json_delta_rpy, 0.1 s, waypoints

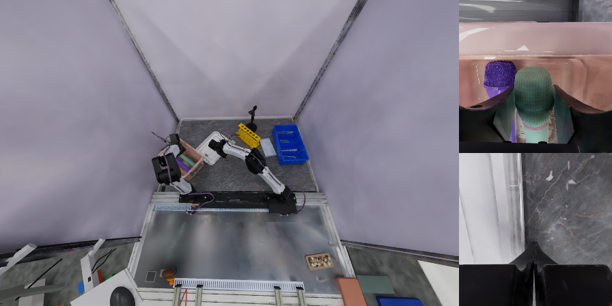R 347 97 25, 50 -17 -85, -59 -78 -19, 0. L 336 462 62, 37 49 -79, 78 -62 -2, 45. Camera -164 12 955, 49 4 -87, 1 -100 -4

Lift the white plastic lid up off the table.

{"right": {"position": {"x": 0.1, "y": 1.0, "z": 5.2}, "rotation": {"roll": 1.0, "pitch": -0.2, "yaw": -0.3}}, "left": {"rotation": {"roll": 0.0, "pitch": -0.2, "yaw": 0.1}, "grip": 0.00}}
